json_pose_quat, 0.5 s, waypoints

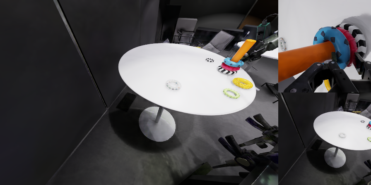R 550 -320 79, 23 67 -70, -22 -67 -71, 35. Camera 351 492 328, 62 -30 -73, -43 -90 1
{"arm": {"position": [0.550, -0.320, 0.079], "rotation": [0.379, -0.912, 0.145, -0.064], "gripper": 0.035}}

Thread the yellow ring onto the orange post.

{"arm": {"position": [0.532, -0.340, 0.109], "rotation": [0.376, -0.913, 0.147, -0.062]}}
